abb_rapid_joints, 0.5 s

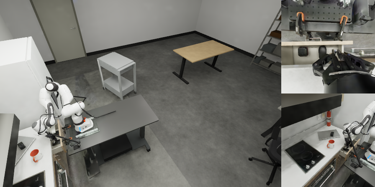R joints -77 40 71 -154 -56 133 45, 302 57 3, -27 2 -96, -3 100 3, 13. Camera -183 1389 1584, -33 -68 -65, -90 44 0
MoveAbsJ [-77.2,39.9,71.0,-154.4,-56.3,132.8,45.4], vmax, fine, tool0;
g_MoveTo 13.1;

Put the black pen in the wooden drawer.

MoveAbsJ [-65.4,36.8,52.3,-156.7,-92.3,151.6,71.3], vmax, fine, tool0;
g_MoveTo 0.0;
